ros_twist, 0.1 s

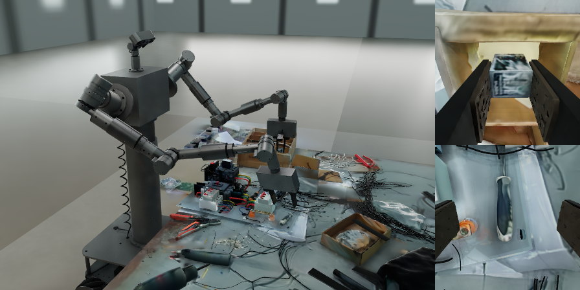R 698 -177 102, 21 30 -93, 96 -24 14, 78. L 565 391 107, 1 3 -100, -100 -5 -1, 26. Camera 937 -1615 865, -32 88 -34, 94 34 0

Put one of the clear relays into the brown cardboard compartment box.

right_twist: {linear: {x: 0.000, y: 0.000, z: 0.000}, angular: {x: 0.00, y: 0.00, z: 0.00}}
right_gripper: {position: 0.078}
left_twist: {linear: {x: 0.005, y: 0.000, z: -0.042}, angular: {x: 0.00, y: 0.00, z: 0.00}}
left_gripper: {position: 0.020}
